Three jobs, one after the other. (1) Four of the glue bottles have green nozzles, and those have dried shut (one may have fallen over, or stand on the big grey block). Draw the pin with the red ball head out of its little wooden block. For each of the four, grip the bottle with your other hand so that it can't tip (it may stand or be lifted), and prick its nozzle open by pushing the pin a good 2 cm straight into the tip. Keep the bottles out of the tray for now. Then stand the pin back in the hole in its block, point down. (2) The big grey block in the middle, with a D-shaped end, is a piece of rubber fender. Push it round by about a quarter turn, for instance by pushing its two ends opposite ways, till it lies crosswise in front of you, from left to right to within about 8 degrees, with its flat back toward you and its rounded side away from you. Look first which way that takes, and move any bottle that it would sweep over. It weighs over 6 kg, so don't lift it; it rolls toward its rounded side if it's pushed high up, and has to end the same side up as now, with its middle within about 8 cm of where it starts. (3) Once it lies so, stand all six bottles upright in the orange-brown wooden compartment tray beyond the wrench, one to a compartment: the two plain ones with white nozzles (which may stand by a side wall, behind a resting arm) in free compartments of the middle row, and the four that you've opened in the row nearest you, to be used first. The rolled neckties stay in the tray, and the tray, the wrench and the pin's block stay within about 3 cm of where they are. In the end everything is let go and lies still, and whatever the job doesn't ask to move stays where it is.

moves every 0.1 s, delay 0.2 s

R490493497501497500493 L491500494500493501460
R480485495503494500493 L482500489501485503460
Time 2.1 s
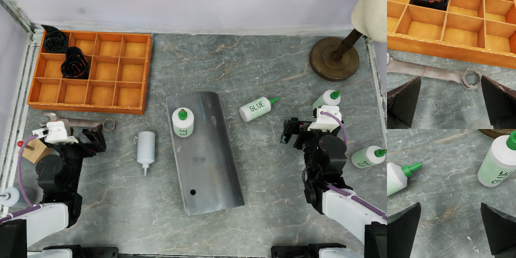C574 R581700317508537593600498492085 L423698313498524597599487505085

R469476492504491501495 L477500485501480504462
R462468491507489501500 L475495486503479504489
R463468491506489501500 L479488490505481504493
R464473489505490501500 L479485491506481503500
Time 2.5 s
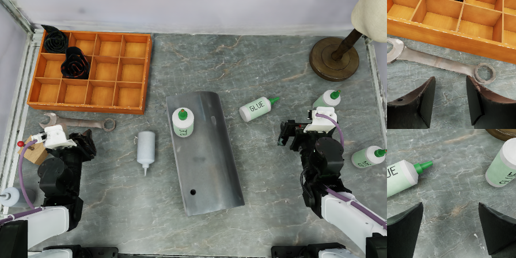C574 R576697315502535594600498498078 L419701309486528595598491517039

R464477487503490501500 L480485491507481503500
R463476487503490502500 L481487490506481503500
R475481491502494501500 L486489493506485502500
R476480492503495502500 L486489493506485502500
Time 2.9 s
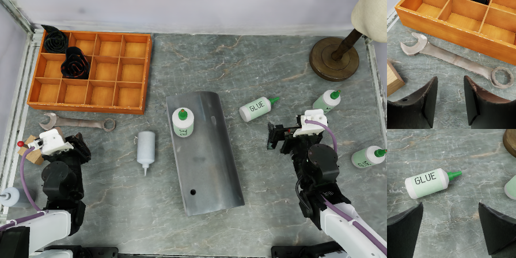C574 R562687311487529595599499513078 L412700306467525591593496535036

R473478492503495502500 L485489492506484502500
R465471490504494503500 L484491490505483502500
R474471494505496503500 L488493492504487501500
R475467495506497504500 L488495492504486501500
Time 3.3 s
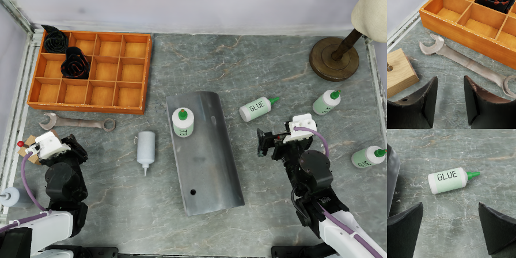C574 R554685308480529594598499521078 L408698304455522587589498546036

R474468494505497504500 L488496491503485502500
R465466491505495504500 L487496490503483502500
R472468495505496504500 L490495493504487502500
R474468495505497504500 L489493494505486502500
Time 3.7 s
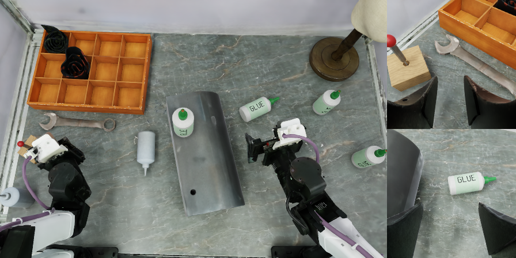C574 R545680304472527592596499529078 L405698301444520580582500558036

R473470494505497504500 L488494495505485502500
R463467490505495504500 L488494495506483502500
R472469494505496505500 L491492499506487501500
R472469497506497505500 L491491499507486502500
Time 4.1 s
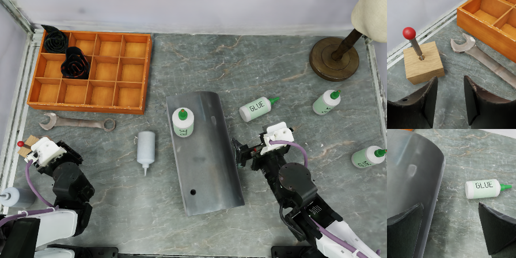C574 R535675300465525590593499537078 L401699298433519572573504568036

R470473498505497505500 L490492498507485502500
R460472496506494505500 L489495497507483502500
R467474498505496505500 L492494499506487501500
R468474503507496506500 L492494498507486502500
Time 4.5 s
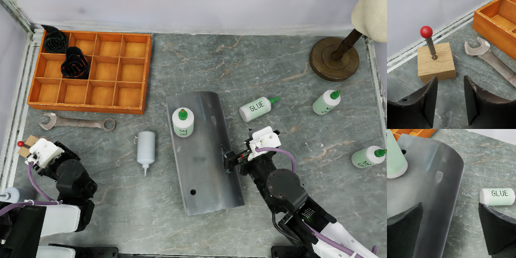C574 R523671297456522587589499545078 L397700295422516561562506578036

R469473506508497507500 L493494497507486502500
R465473506509496507500 L493497497506486502500
R466472505509496507500 L494496497506488502500
R475470506509497507500 L496495499506490501500
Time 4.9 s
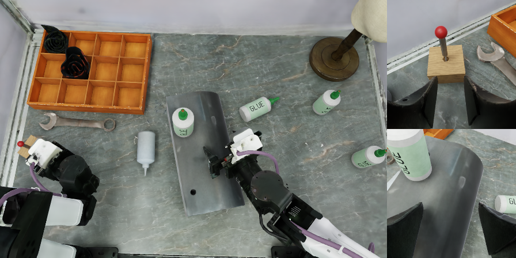C574 R514671296450522584586499551078 L394701294415513551552506585036

R479469507509498507500 L498495501505494500500
R481471507508499506500 L500495502505496500500
R481473506508498506500 L501496503504498500500
R482475505507498505500 L502496503503498500500
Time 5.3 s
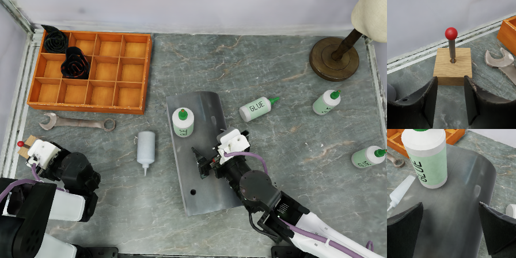C574 R509670296448519583584499554078 L392700293412511545546505589036

R484476505507498505500 L502497503503499500500
R483475504507498505500 L502498503
R482475504507498505500 L502499502
R484475503507498505500 L502500502
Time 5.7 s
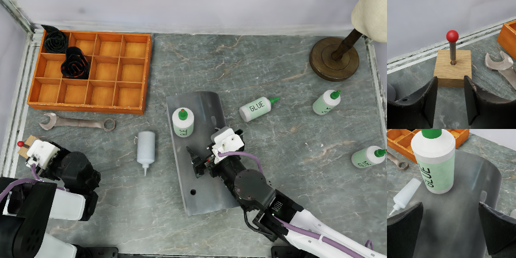C574 R506670296446518582583499555078 L392699293411510544544503590036

R487476504507498505500 L501499502
R491476504506499505500
R492476504506499505500
R492477503506499505500
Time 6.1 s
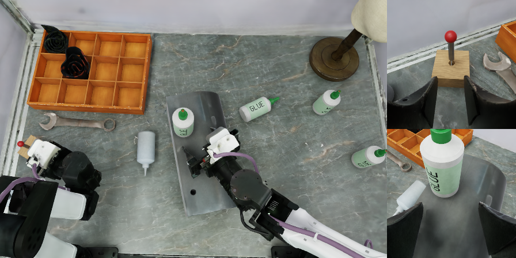C574 R504669296445517582583499556078 L393699294411509544544502590036

R492478503506499505500
R493480503505499504500
R495487501503500503500
R497494500
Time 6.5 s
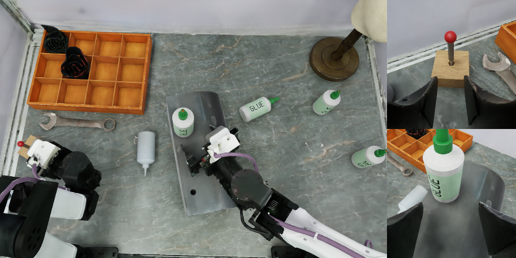C574 R502665297444512582582499557078 L393699294411509544544502590036

hold
R501503500
R502503501
R502502501
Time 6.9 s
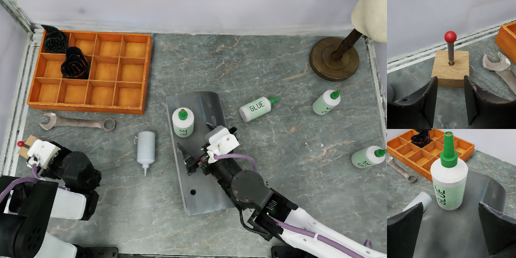C574 R501663297443509581582500557078 L393699294411509544544502590036

R502502501
R502502501
R502502501
R501502501
R501502501
R501502500
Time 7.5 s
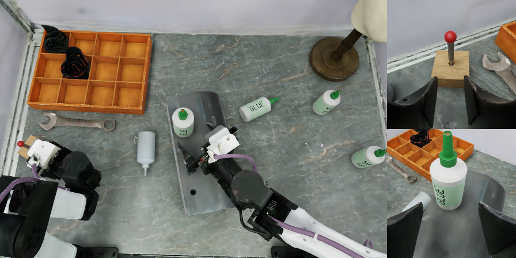C574 R501663297443509582582500557078 L393699294411509544544502590036

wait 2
R496495504 L493498503
R491488508 L486496507
R485489517 L482496510
R484495521 L482496511
R485504521 L487498512
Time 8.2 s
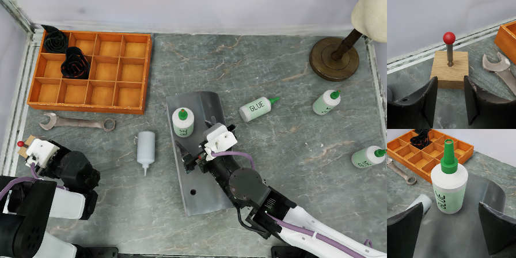C574 R499659299443508582582500557078 L390699295411510544544502590036

R491508514499499498500 L492499509
R493504511 L491499509
R494500509 L489498509
R492497510 L487498509
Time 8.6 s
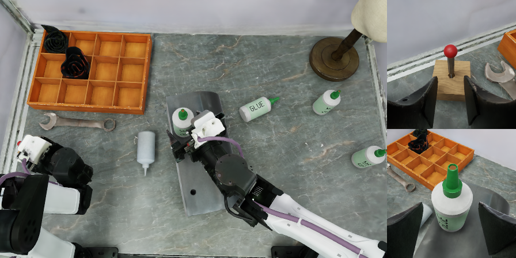C574 R495661305445511583583499556078 L387699297411510545545502589036

R493497509 L489498508
R495497505 L491498508
R497497503 L492498508
R498496501 L491499507
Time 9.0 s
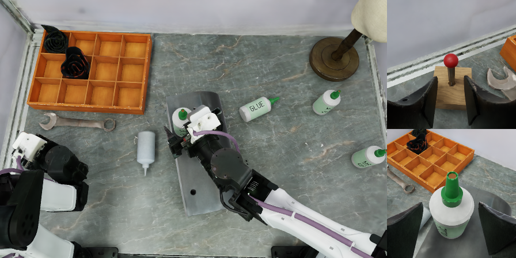C574 R493662307445511583583499556078 L383699298411510544544502590036

R498496501 L490499507
R499496501 L493498506
R499496502 L496497505
R499496502 L498496504
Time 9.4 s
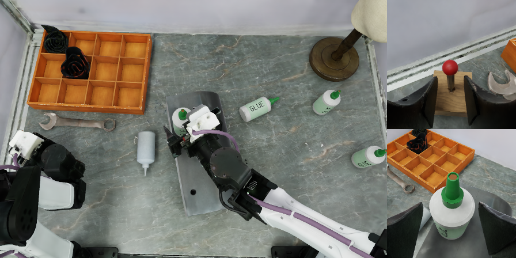C574 R493662307445511582583499556078 L380700299411511544544502590036

R499496501 L498496503
R498496500 L498496502
R499497500 L499496502
L499497502
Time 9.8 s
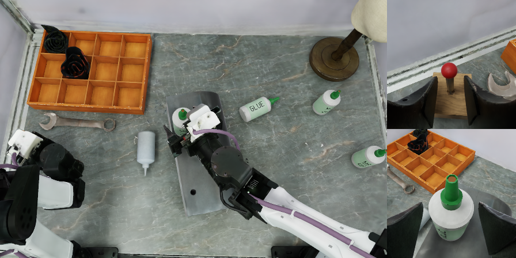C574 R493662307444511582582499557078 L380700300411510544545502589036

L499497502
L499498501
hold
hold
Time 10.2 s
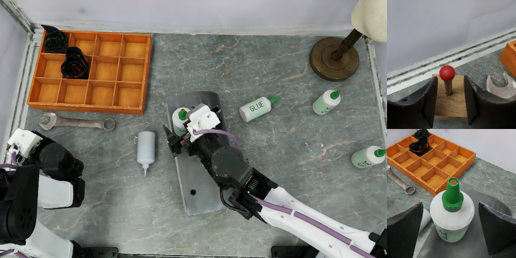C574 R493661307443510582582499557078 L380699301411510545545502589036

hold
hold
R500501500499500499460 L500500499500500500464
R500501500499500499460 L500501499500500500464
R500501500499500499460 L500501499500500500477
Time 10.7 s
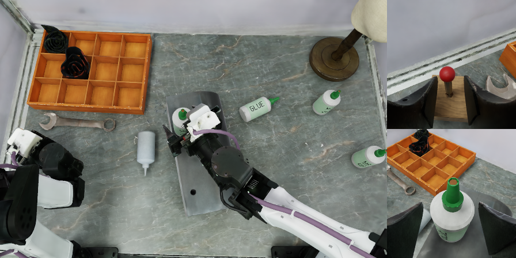C574 R493661307443510582582499557072 L380699301411509545545502589030

R499502499499500500460 L500501500500500500492
R500502499499500500460 L500501500500500500492
R500502499499500500460 L500501499499500500492
R499502499 L500495499
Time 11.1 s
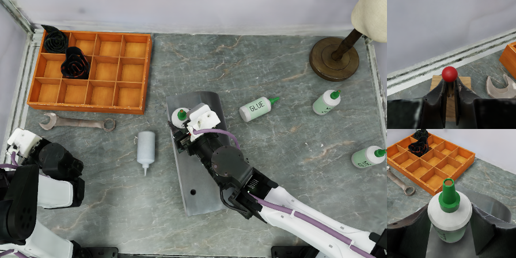C574 R493661308444510582582499557050 L380699301411509544545502589008

R500502499 L500489499
L500483499
L500478500
L500479499
L500482499
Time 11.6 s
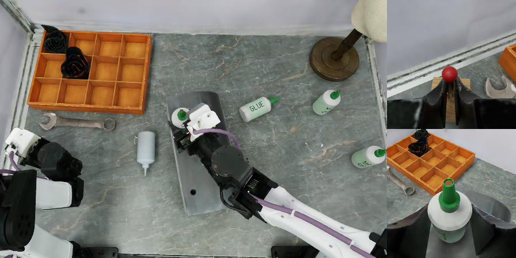C574 R493661308444510582582499557050 L380695301411508545545500589008

L500483500497500499492
L500483500497500499492
L500481500
L500482500
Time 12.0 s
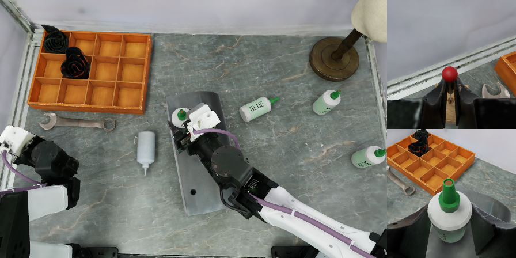C574 R493661308444510582582499557050 L380689301411508545545500589008

L504474500497501500492
L507465501497503500492
L509465501498504500492
L519468503497509500492
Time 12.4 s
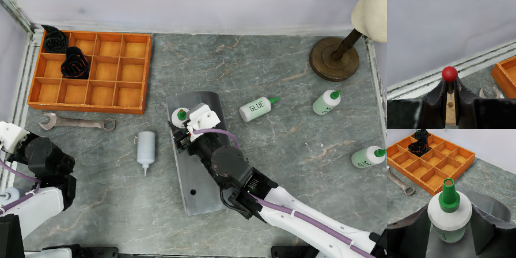C574 R493661308444510582582499557050 L380683301411508545545500589008

L532478505495515500492
L538485507493518500492
L542484508495520501492
L543483508496520501492
